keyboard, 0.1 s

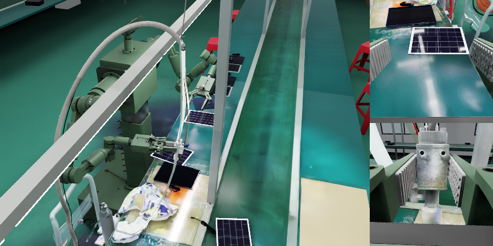R -45 1065 1348, 98 0 -17, -17 0 -98, 32. L 60 1089 1750, -41 49 -77, -89 0 46, 84. Camera 1277, 0 56 83, 100 0 0

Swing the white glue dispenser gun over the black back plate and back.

R> d6 f3 s9 x9
